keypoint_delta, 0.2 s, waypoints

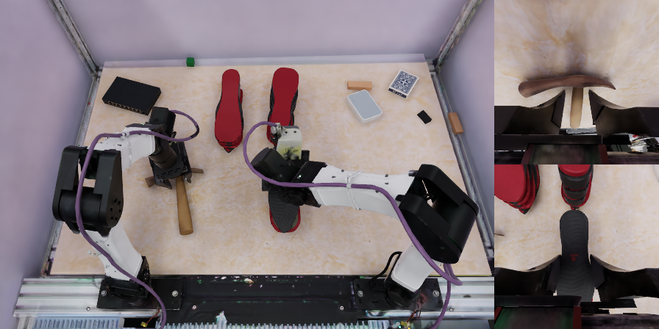R 63 871 448, -1 68 73, 100 0 1, 64. L -226 938 473, 6 98 19, 96 -11 27, 51. Camera 956, -3 87 49, 100 3 0

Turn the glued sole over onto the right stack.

R513479484516470518447459534 L501475500495501500503500503
